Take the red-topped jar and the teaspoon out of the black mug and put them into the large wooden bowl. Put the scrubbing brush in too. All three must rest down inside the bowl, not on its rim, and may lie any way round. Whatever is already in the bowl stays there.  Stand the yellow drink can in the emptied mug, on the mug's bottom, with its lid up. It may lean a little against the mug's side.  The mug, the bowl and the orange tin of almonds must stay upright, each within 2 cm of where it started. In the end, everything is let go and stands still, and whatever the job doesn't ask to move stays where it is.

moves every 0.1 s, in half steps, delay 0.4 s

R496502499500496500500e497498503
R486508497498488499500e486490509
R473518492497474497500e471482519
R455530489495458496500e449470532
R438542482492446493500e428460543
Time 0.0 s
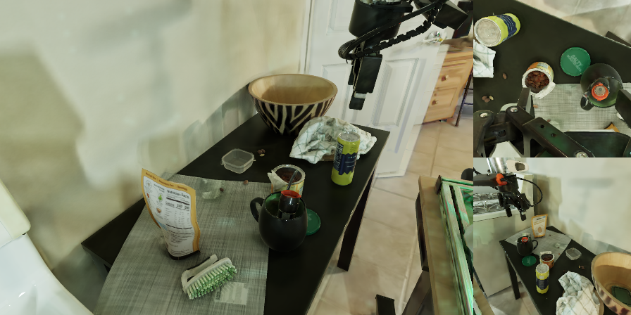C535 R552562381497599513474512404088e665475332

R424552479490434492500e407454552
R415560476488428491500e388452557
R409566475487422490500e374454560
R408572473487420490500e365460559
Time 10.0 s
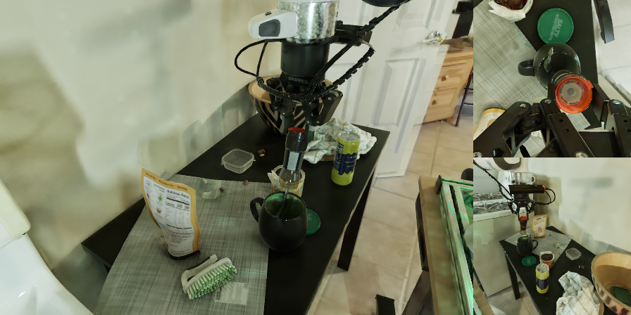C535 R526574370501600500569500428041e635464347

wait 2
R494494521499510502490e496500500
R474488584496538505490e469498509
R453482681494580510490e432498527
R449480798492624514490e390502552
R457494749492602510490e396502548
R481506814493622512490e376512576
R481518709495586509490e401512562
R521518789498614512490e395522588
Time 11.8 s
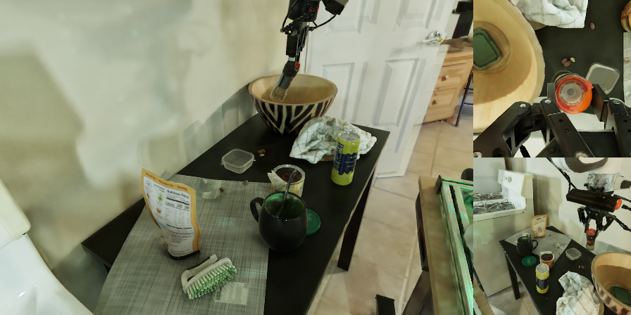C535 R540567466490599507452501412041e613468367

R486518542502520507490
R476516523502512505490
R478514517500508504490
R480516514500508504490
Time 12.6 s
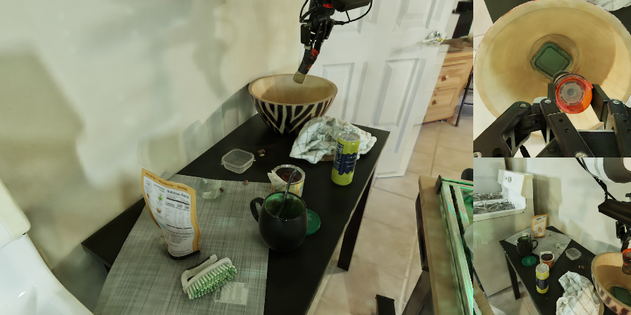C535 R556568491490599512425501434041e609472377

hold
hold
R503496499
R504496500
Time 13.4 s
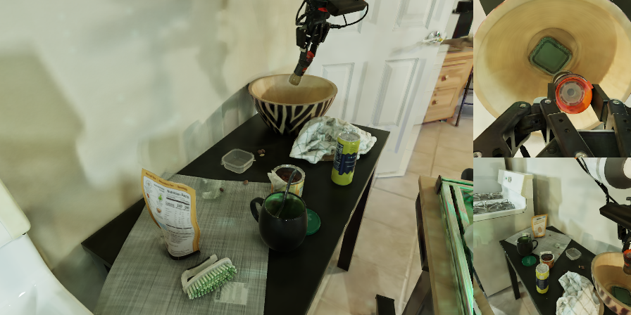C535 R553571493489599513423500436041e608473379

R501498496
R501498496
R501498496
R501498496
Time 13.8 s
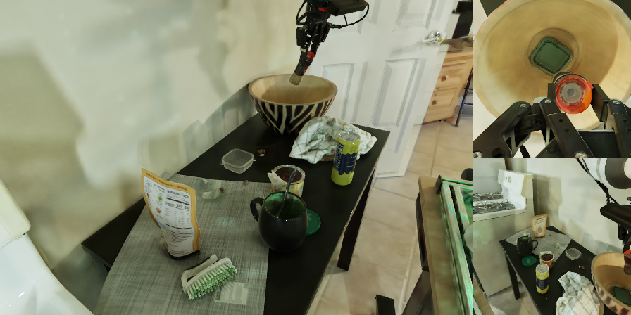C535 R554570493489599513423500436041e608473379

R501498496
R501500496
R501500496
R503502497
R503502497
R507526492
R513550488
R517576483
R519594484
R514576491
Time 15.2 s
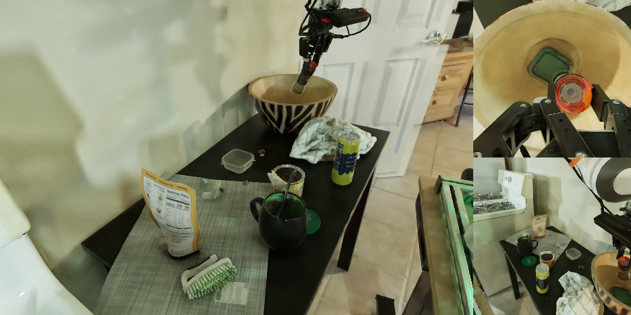C535 R557581489489599512423499436041e607473379

R511594500
R507576505
R506568507
R503558510
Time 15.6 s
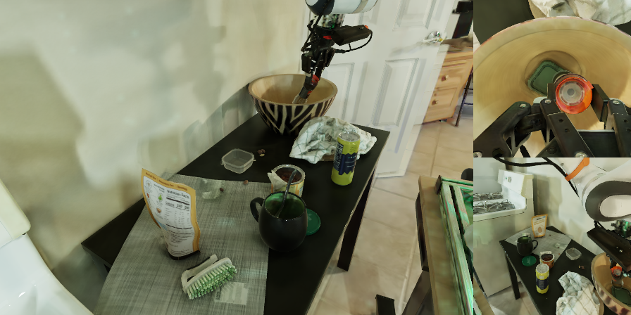C535 R558591487489599512423499436041e606475381

R500548511
R500542511
R500532511
R500524511
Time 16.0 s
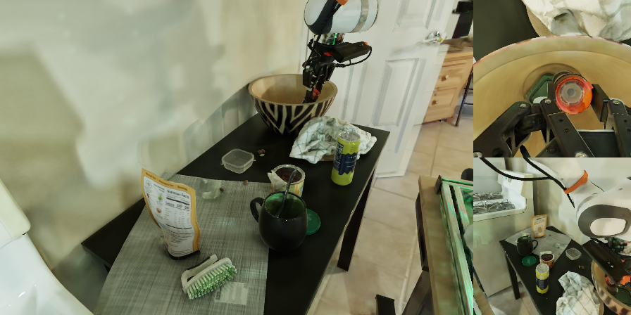C535 R559601486489599511423499436041e604477384

R500516511504498500525
R500510511504498500525
R500510511504498500525
R501510509503498499518
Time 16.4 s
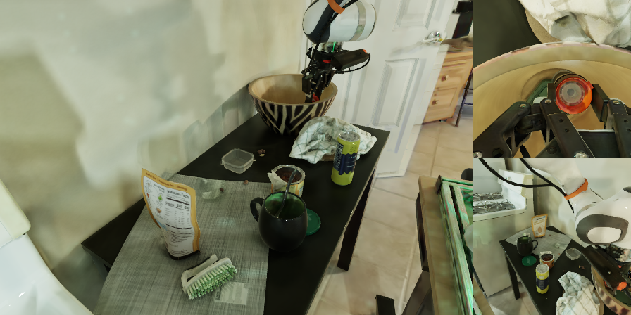C535 R559606486489599511423499436041e602478386

R502510507503498499508
R502510507
R502510505
R501508503
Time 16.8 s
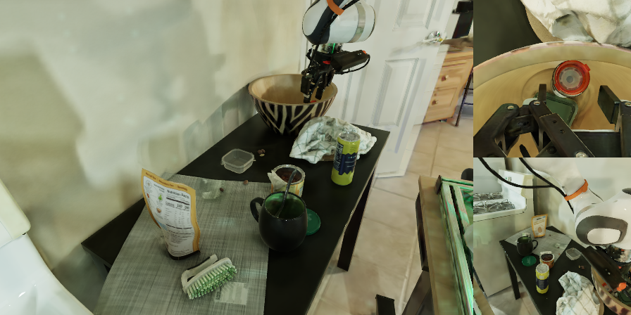C535 R559606487489599512423499436067e602479387

R501504503
hold
hold
hold
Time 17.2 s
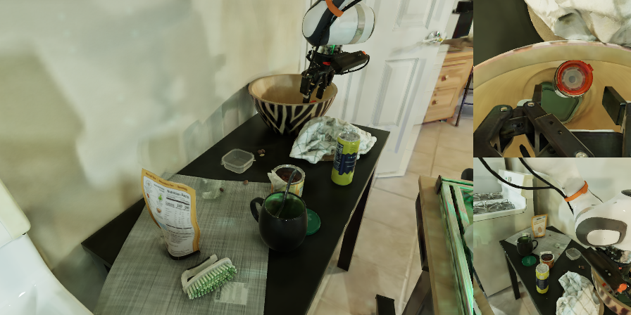C535 R559607487489599513423500436066e602479387

R497474497
R497450492
R493430478
R492418460
R495422442
R497434430
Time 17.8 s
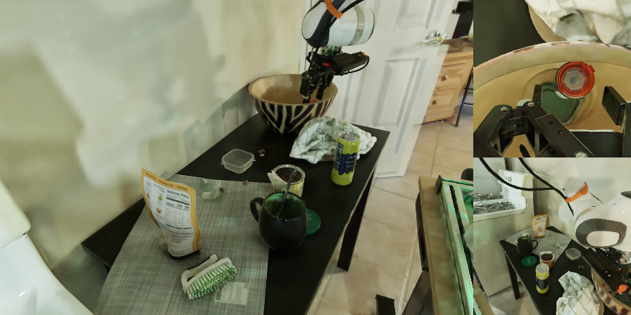C535 R559606488489598514424500436066e602479386

R505456438495502496500
R513476449495504496500
R518488464495504496500
R520496471496504494500
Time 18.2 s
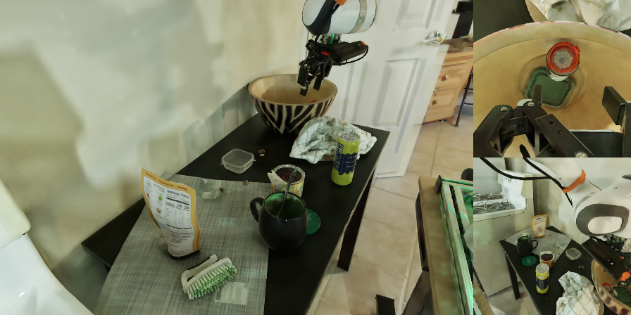C535 R555596485487598515425500434066e604475382

R518496477496504494500
R515494478496504494500
R510492480495504496500
R506492485
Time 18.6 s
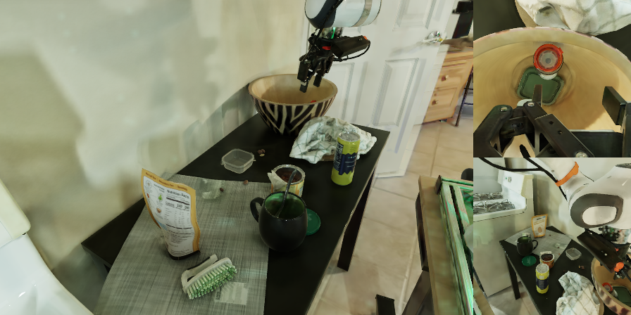C535 R555594482486598515425499434066e607473378

R503494493
R503498497
hold
hold
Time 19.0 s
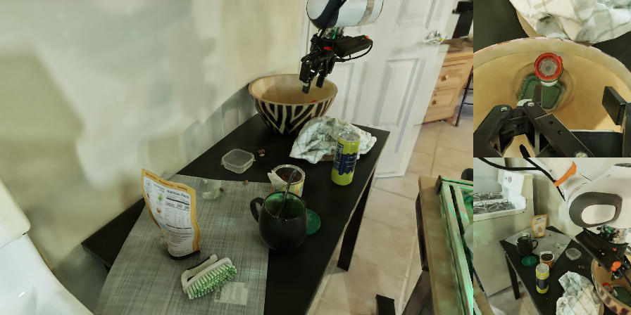C535 R557593480489599513424500435066e607472377

R499504504
R497502503
R497502503
R497502503
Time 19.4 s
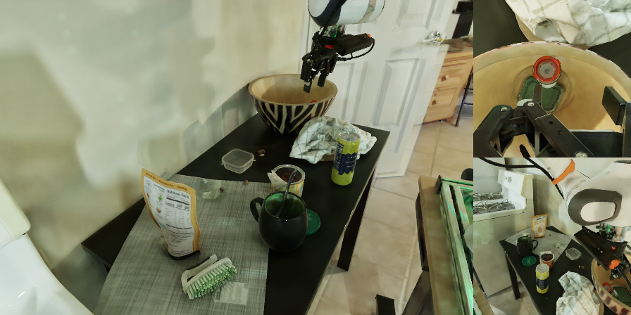C535 R557593479489599513423500436066e608472377

R499502504
R499502504
R499502504
R499502504
R499502504
R499502504
R499502504
R499502504
R499502504
R499500504
R498500506
R498498506
R499498504
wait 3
R468504471499486497500e496498494
R397510385492452488500e486494475
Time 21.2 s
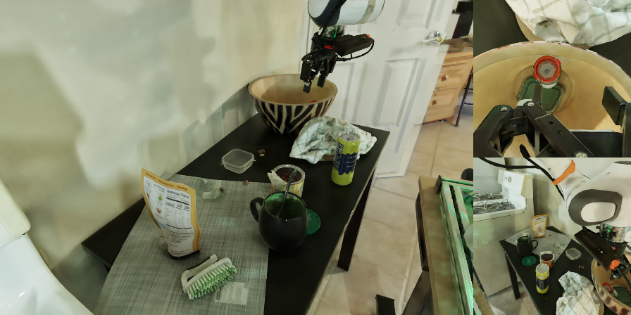C535 R557593479489599513424500436066e608472377

R318516262483402472500e475490449
R340510282485414477500e480490452
R334500198485384466500e485484428
R414490289490416475500e500484444
R431482214494384459500e508478424
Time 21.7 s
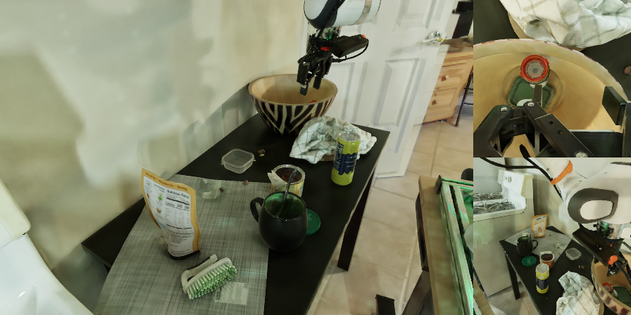C535 R546595468493599508437501423066e606472375

R472482296496412471500e516480442
R485474235503384458500e523478423
R511464217511368450500e531476413
R523466286511396461500e533480431
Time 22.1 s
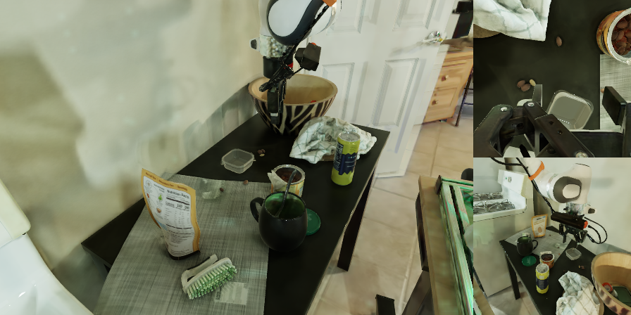C535 R521597429507600501483502401066e601471367

R535462310513406466500e540480436
R545466384512428475500e541484456
R542474441507452481500e536486473
R535482477504474491500
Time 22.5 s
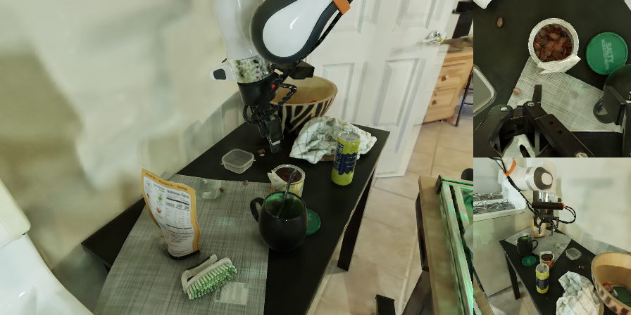C535 R516594387526596514541502409066e600470357

R528490500500486496500
R525492508499492497500
R524492505499494497500
R522492504501494498500
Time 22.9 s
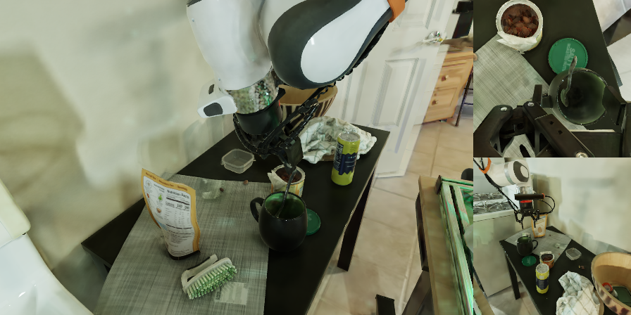C535 R518590372530592527565501424066e602469351

R521492502
R515494499
R509496499
hold
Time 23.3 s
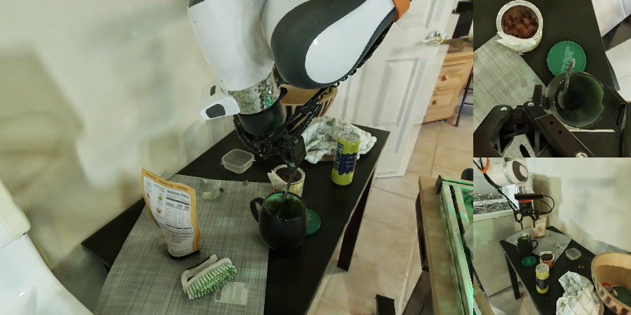C535 R520590373530591527566500425066e603468351

hold
R494504498
R494504498
R494504498
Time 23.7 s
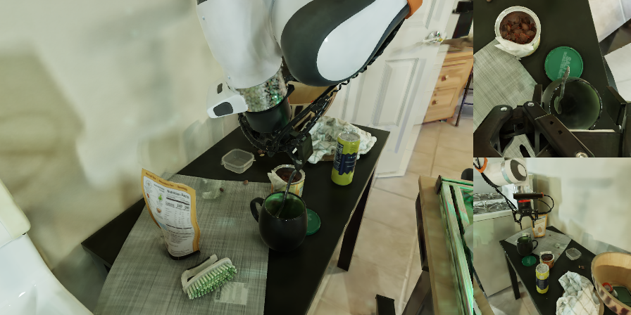C535 R522589373530591528567500426066e605467350

R494504498
R494504500
R496504500
R496504500
R496504500
R496504500
R496502500
R494502500
R494500500
R494500500
R494500500
R496500500
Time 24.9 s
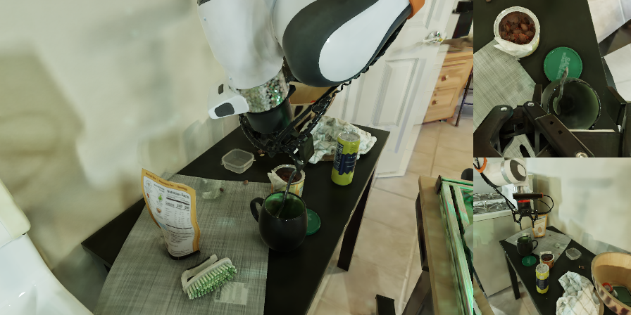C535 R522590373530591528568500426066e605467350

hold
hold
hold
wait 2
R505518504500498500487
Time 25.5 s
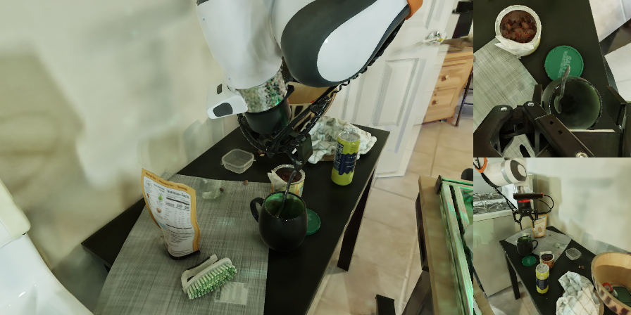C535 R521590373530591528568500426066e605468350

R509536510500494500487
R516554515500492500481
R522562515498492499491
R523552513498494499491
R524542511
R522534511
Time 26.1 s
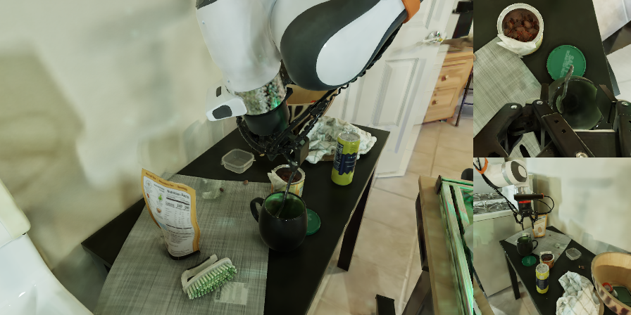C535 R521593374529591529569501427053e603468351

R522528511
R522526511
R520520510
R518518509
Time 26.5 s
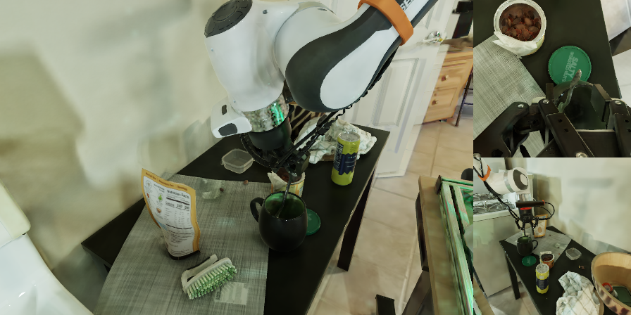C535 R523600376529591529570500429044e601469352

R518518509
R518520509
R519520507
R517514506
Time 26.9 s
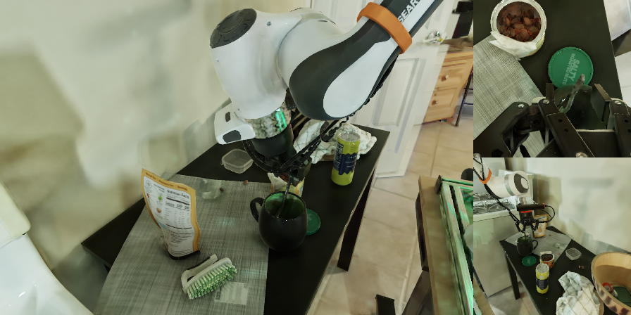C535 R524603377529591529571500429044e599469353

R515510506
R515504506
R514502503
R514502503
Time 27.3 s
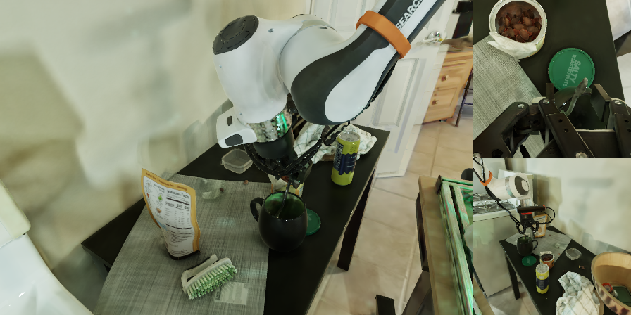C535 R524605377529591529571500430044e599470353

R514502503
R514502503
R510498502
R507496498
R503492497
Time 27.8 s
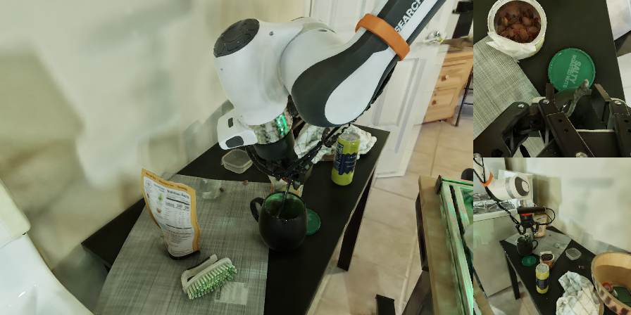C535 R525606378529591528571499429044e598470353

R501492496
R501494498
hold
hold
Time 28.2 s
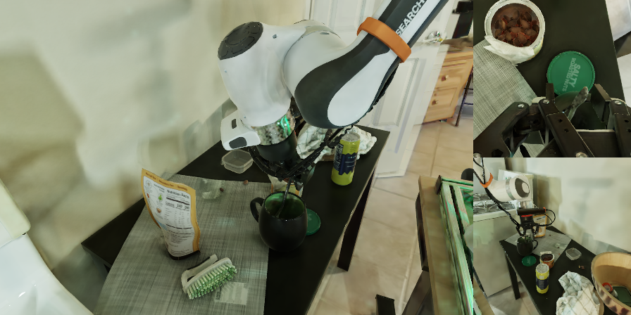C535 R526607378529591528571500429044e599470353

hold
hold
hold
hold
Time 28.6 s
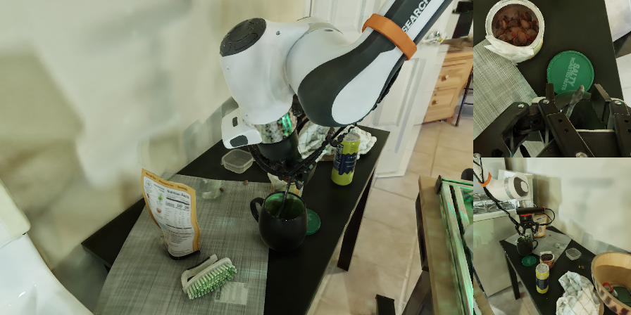C535 R526606378528591529571500429044e600469353

R500502500501500498460
R500502500501500498460
R500502500501500498460
R500502500501500498470
R500502500500500500480
R500502500500500500490
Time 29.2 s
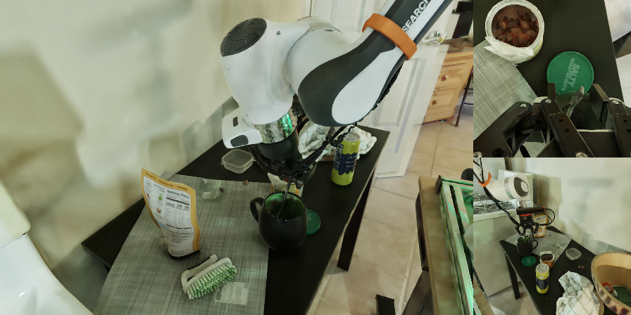C535 R526606378528591529571500429030e600469353

hold
hold
hold
hold
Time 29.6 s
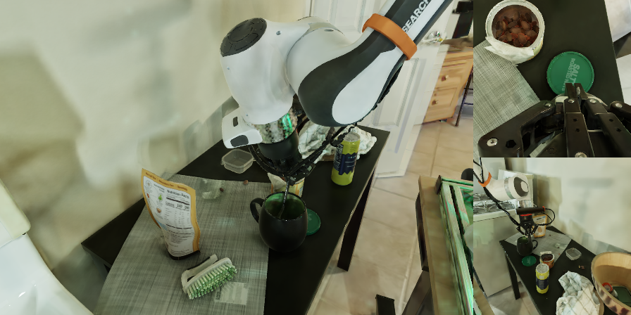C535 R526606378528591529571500429005e600469353

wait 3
R500478500
R500452500
R500422500
R502396501
R501374496
R505366493
R505360491494498498496
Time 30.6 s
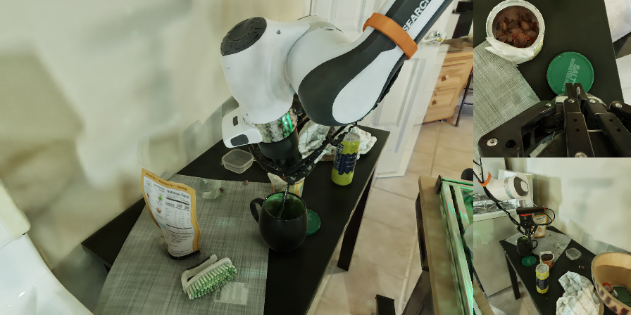C535 R526604379528591530570501429005e602469352

R508358490494496498496
R507376488493496497496
R505396487492496499496
R506432485492496499496
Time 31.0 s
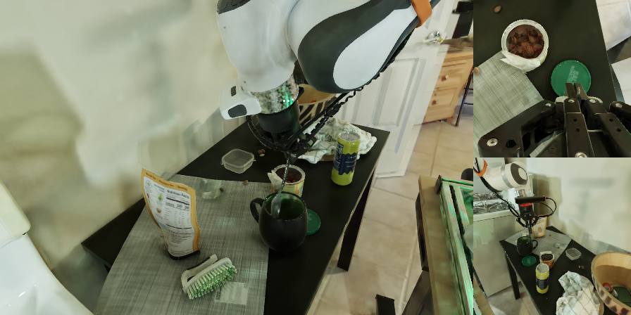C535 R526588380528591531570503428005e610466350

R504460484491496496496
R504478484491498496496
R502484484491498496496
R501486486493498497496
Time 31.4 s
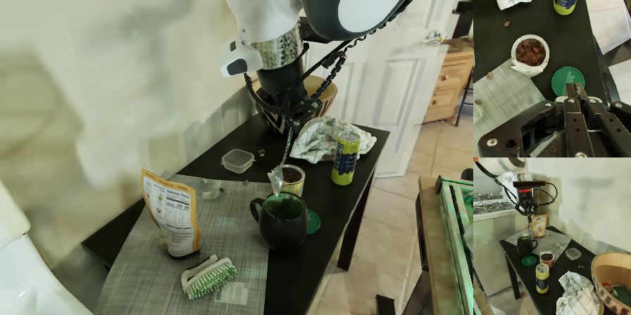C535 R526572381528591532570504429005e617465348

R501486486493496497496
R500486489493498497496
R498488493
R499492497
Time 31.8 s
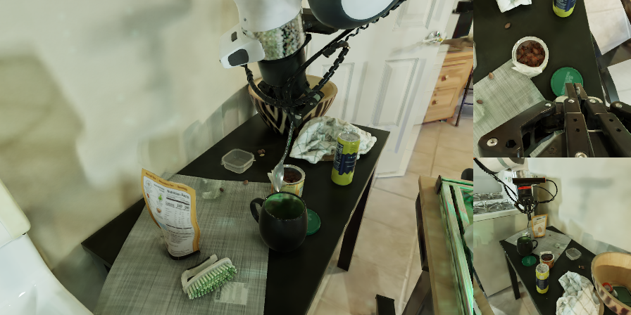C535 R527571380528591531570503429005e619465348

hold
hold
hold
hold
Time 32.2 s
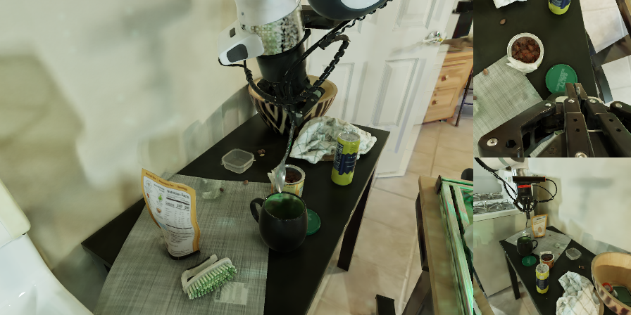C535 R527570379529591529571500429005e619465348

hold
hold
hold
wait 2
R495502519499506504496e494500504
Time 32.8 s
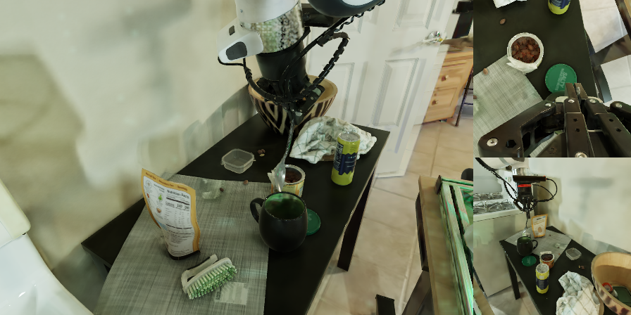C535 R527569379529591528571500429004e619465348

R476504579492526510496e471504521
R458504675486554520496e443512549
R453508793483584532496e411522586
R458512752488568525496e417522577
R492520825493580529496e405534602
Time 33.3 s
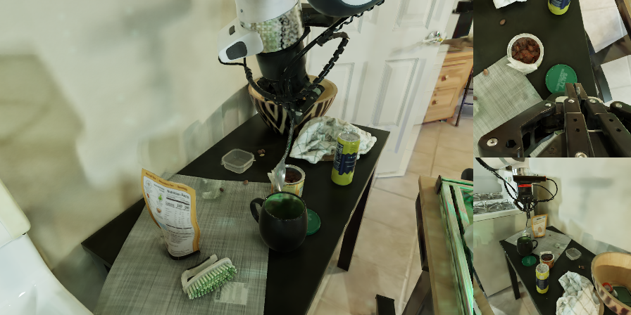C535 R527569381529592527569499427004e617465350

R490522719499556519496e425530576
R538518802503574525496e427542605
R528514727504554519496e446536584
R593512804511570521496e451548610
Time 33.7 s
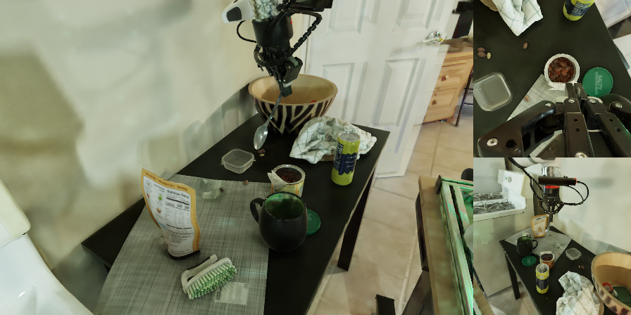C535 R526568419523597509537500407004e612467358

R566512718511550515496e462538582
R620508761518560515496e471548598
R647506757521560512496e479550599
R611504695517544506496e480542578
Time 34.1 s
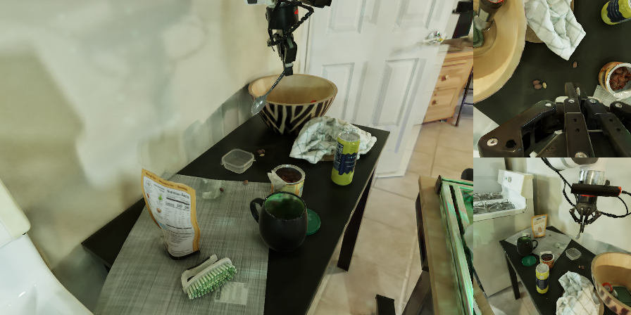C535 R536569457514599504504503400004e606470370

R588506650514534503496e484538564
R528508584510516502496e480528540
R493508547509508499496
R483508528507504498496
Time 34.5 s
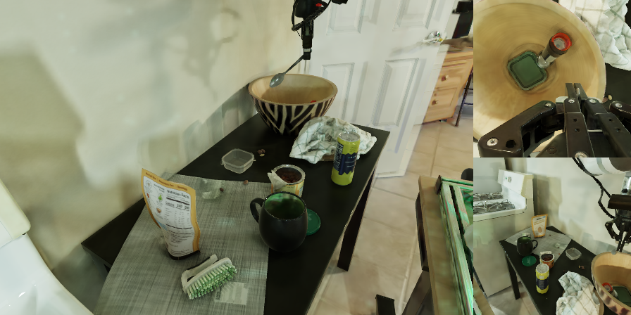C535 R559569492508599507474509404004e604475380

R483506521505502498496
R486506520505504498496
R488506519505504498496
R491508518505504498496
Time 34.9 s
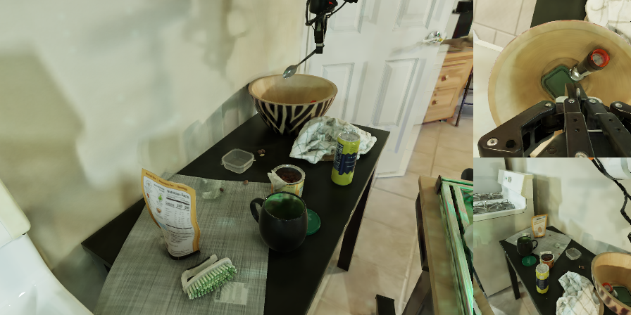C535 R564569500507599509468510406004e604477386

R495506513
R497504507
R500500504
R502498501
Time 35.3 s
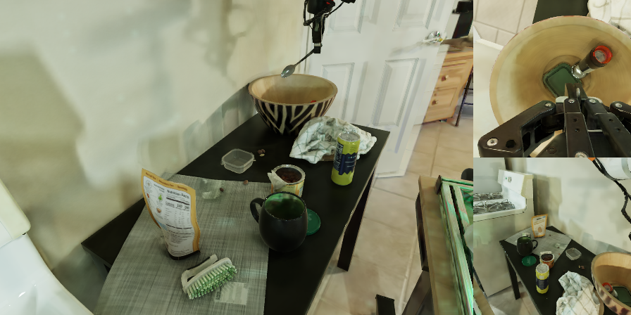C535 R563569501508599510468512406004e603478386

R503496499
R503498497
R503498497
R501498496
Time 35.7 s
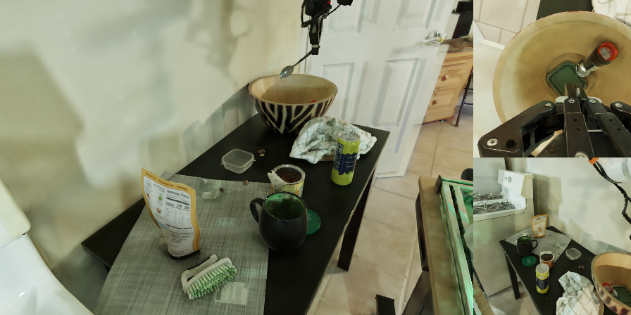C535 R562570503508599511467513407004e602479387

R501498496
R501498496
R501498496
R501498496
R501498496
R501498496
R501498496
R501498496
R501500496
R501500496
R501500496
R501502496
R507528498
R510554502
R513580505
R514598514
R514606518
